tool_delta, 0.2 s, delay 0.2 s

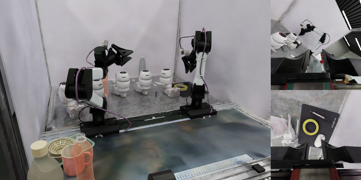R 414 430 1509, -30 87 40, 83 3 56, 43. L -35 234 1157, 69 -31 65, 21 -77 -60, 49. Camera 584, 0 37 93, 100 0 0

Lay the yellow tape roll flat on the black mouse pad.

R504500495499502500501 L500500500500500500501
